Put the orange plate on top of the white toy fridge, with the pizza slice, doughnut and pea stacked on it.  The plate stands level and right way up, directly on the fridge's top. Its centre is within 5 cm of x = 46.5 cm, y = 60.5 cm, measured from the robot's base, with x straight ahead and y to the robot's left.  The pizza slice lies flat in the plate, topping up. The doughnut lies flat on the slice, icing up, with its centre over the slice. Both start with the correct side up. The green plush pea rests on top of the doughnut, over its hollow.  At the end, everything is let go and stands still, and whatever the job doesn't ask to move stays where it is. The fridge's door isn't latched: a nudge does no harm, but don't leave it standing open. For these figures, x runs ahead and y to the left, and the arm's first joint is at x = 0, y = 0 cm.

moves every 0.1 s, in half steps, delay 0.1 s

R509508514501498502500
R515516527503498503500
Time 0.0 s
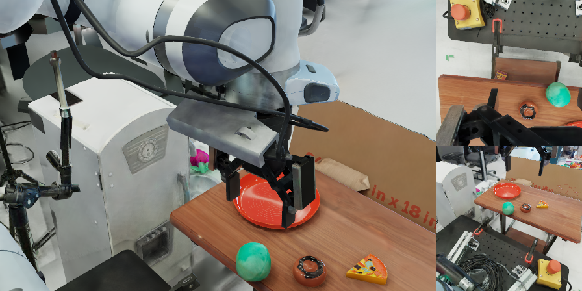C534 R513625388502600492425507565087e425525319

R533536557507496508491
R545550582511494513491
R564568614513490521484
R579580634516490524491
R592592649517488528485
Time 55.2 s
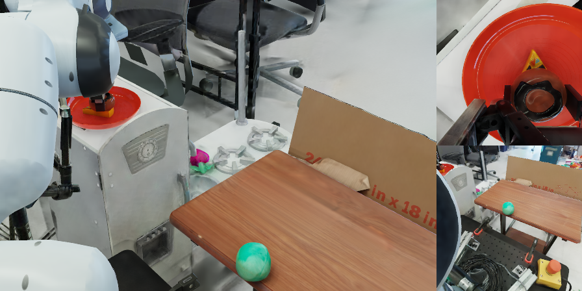C534 R430663529500600498491502600060e439577412

hold
hold
hold
hold
R502500493
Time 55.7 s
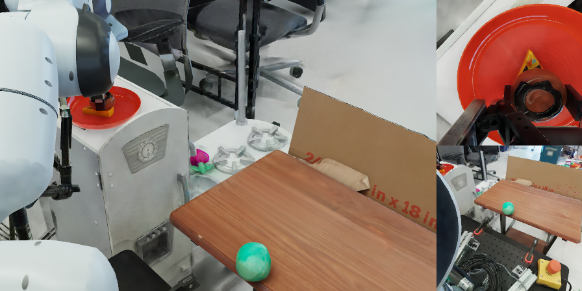C534 R430663530500600500491500600060e439576412

R502500493
R502500493
R503500495
hold
hold
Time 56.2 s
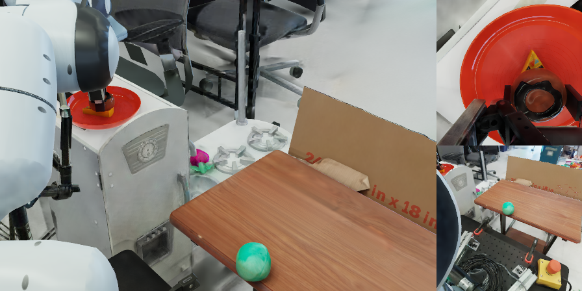C534 R430663529500600500491500600060e439574411

hold
hold
R501500502501502502518
R501500502501502502518
R501500502501500502518
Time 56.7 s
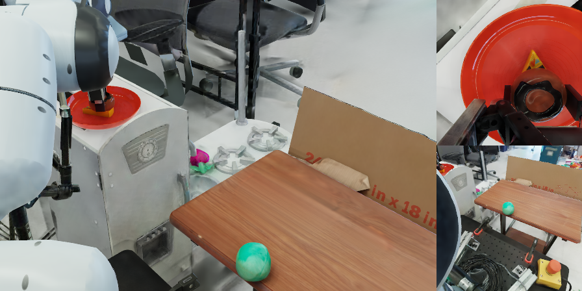C534 R430664529500600500491500600066e439574411

R501498502501500502512
R497480505
R496462506
R499430503
R501402497
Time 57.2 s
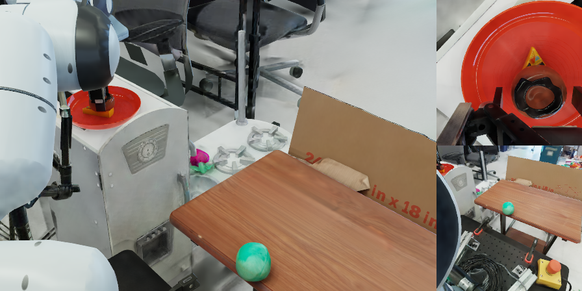C534 R431661529500600501492499600078e440572410

R520402479498496501500
R538412462496496501500
R573444432496492501500
R601472404494488502500
R624490382494484502506
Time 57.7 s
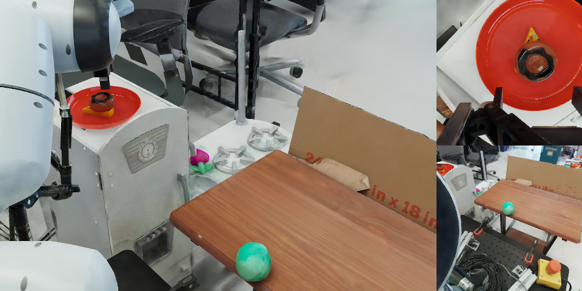C534 R439647525501600501491499600078e443562404

R634496368497484503506
R632498356499484503507
R626498350499484503500
R613502342501482504500
R604504340501484504500
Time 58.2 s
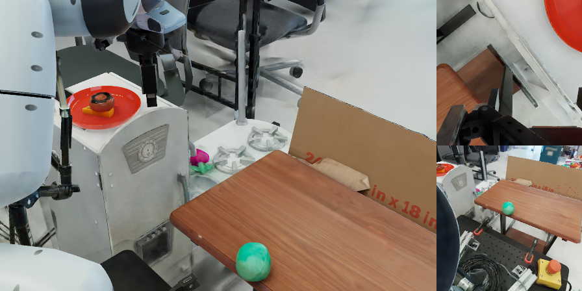C534 R468649503501600499484501599086e452545391

R592510336501484504500
R583514334504486505500
R575518335504486505500
R571520336504486505500
R572520338506486504500
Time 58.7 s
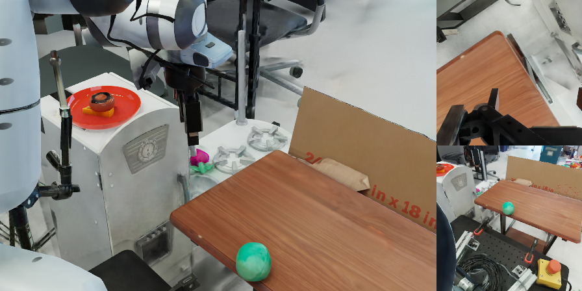C534 R488655473501600497477503597086e456533374

R571520343506488504500
R574518346506488504500
R575518348508488504500
R575516356508488504500
R575514360507488502500
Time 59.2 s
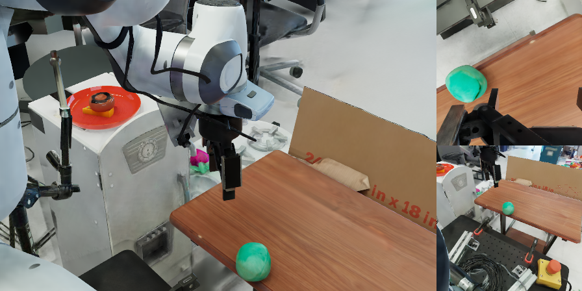C534 R504662441500600497471503596086e457527360

R566510384507488502500
R557506404507490502500
R541498438506492500500
R531492465506492500500
R520486491506494500500
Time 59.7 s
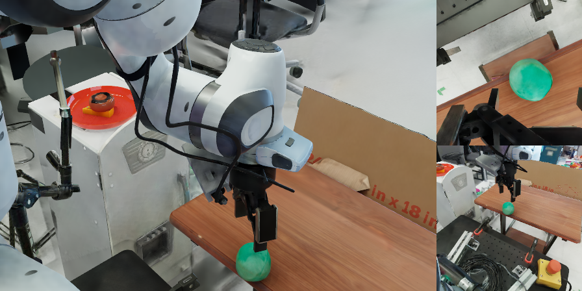C534 R513667420499600497468503595086e458524353

R515482508506494500500
R513480515506496500500
R514480517506496500500
R514482517506496500500
R514482517506496500500
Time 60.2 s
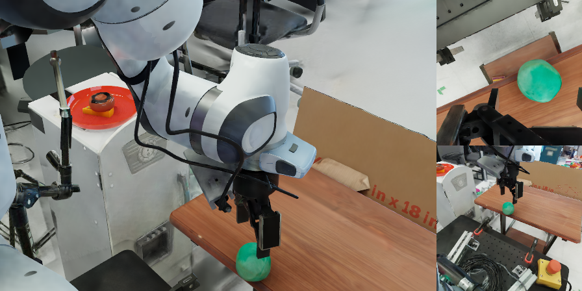C534 R514667419499600498466502594086e458524351

R513484515
R511488513
R509492510
R506498506
R503502503
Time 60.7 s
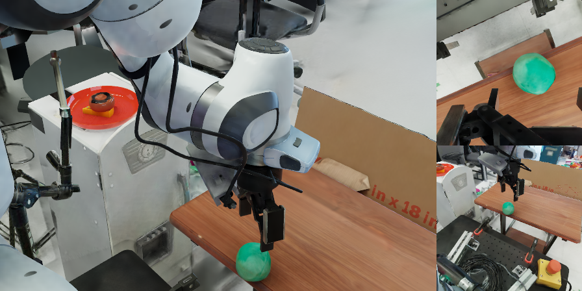C534 R515665420500600501465499594086e457524351

R500504500
R500504500
R500504500
R500504500
R500504500
R500504500
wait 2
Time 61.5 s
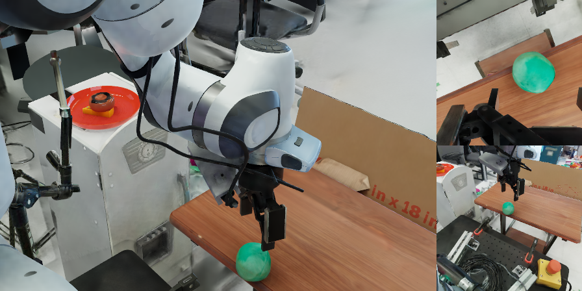C534 R515665421499600500465500594086e458524351

hold
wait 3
R497514503
R496528506
R496548508
R497564511
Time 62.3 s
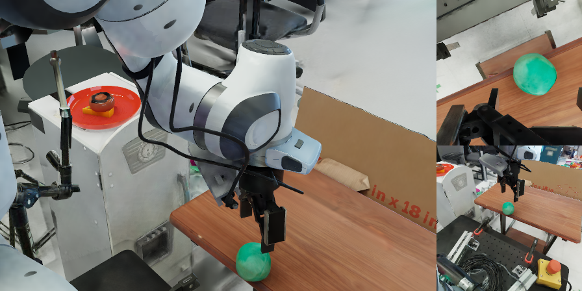C534 R515667420498600499466500594086e459525354

R498576513
R500580513
R500572513
R502564512
R504546511
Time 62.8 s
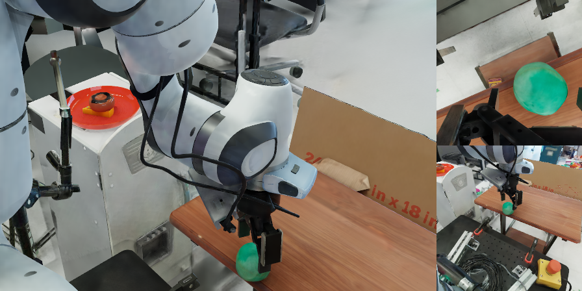C534 R514680420498600498466501594086e464528361

R504534511505500496500
R504518511505500496500
R502508512505498496500
R501502510
R501500510
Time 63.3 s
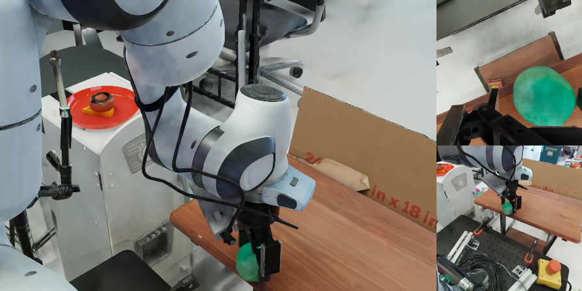C534 R515684421498600498466501594086e466531365

R501500508
R501502508
R499502504
hold
R499502496
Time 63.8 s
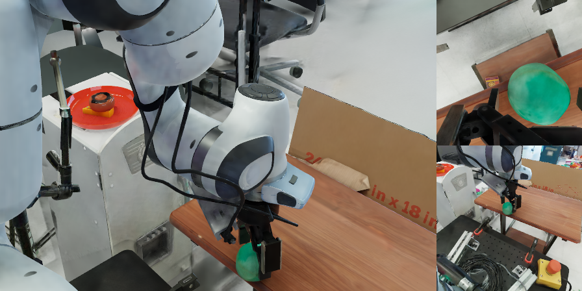C534 R515684422500600500465500594086e466531366

R498502494
R496500495
R497500497
R497498499
hold
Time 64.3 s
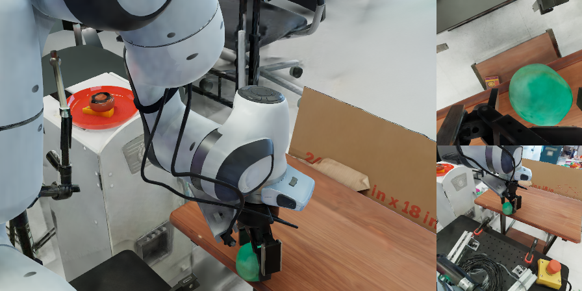C534 R515684422500600500465500594086e467531366

hold
hold
R497498499500502500460
R497498499500502500460
R499498498500500500460
R500496500500500500460
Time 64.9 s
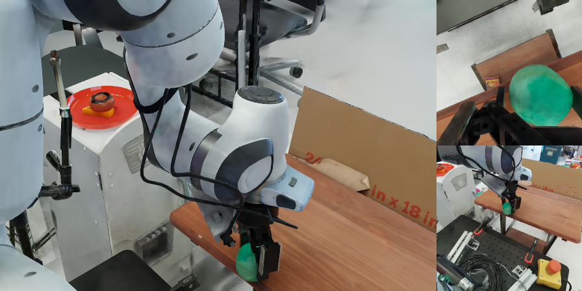C534 R515684422500600500465500594063e467531366

R500496500500500500460
R500498500500500500460
R499498498500500500460
R499498498500500500460
hold
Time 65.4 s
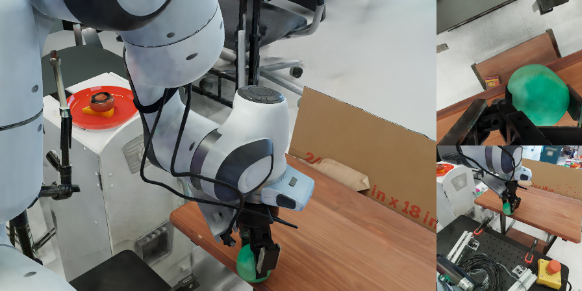C534 R515684422500600501465499594058e466530364

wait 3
R500482500
R500464500
R496432508
R489406512
R469402541498504501490
R453408570496506499490
R431422611496508499490
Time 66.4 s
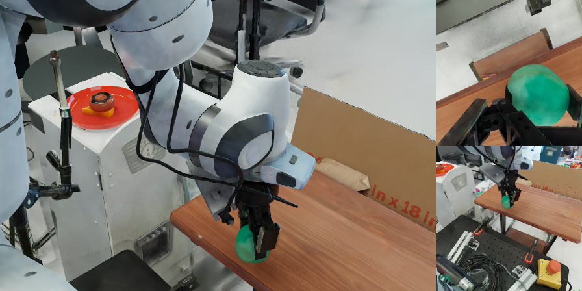C534 R512671426499600503466497594058e461527359

R418436638493508498490
R416444655493510498490
R418448661493512498490
R423454664493512498490
R428458666491512499490
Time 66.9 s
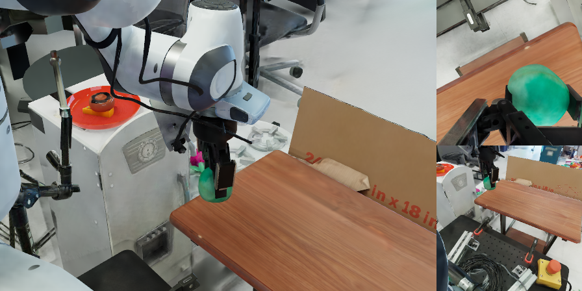C534 R494656452499600504471496596058e455526360

R428464668491512499490
R429466672491514497490
R426472673491514497490
R422476674491514497490
R414486675491514497490
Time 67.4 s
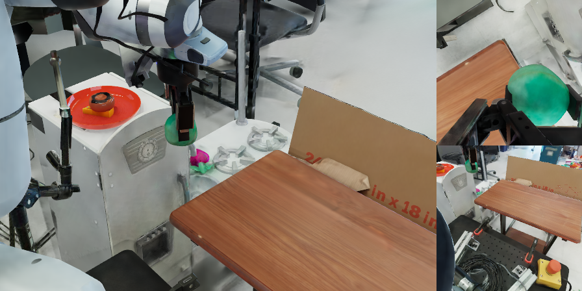C534 R477645480498600504477496597058e453531372

R409494674492514496490
R400506671492514494490
R395514669492516494490
R392522665492516494490
R390528662492516494490
